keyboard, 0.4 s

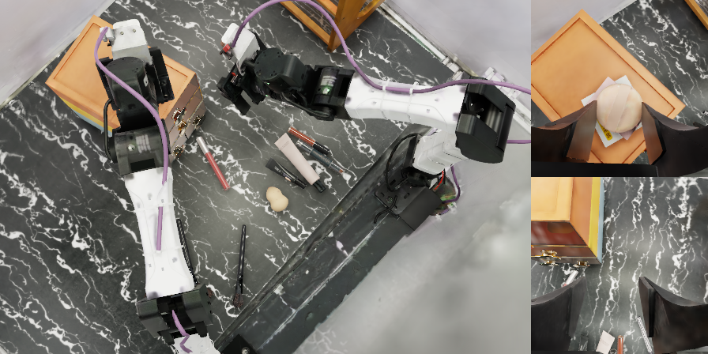R -62 1076 424, -75 48 45, 51 -1 86, 68. L -226 997 392, -21 56 80, 97 1 24, 53. Camera 1264, 0 98 20, 100 0 0

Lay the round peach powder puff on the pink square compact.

L> a1 x3
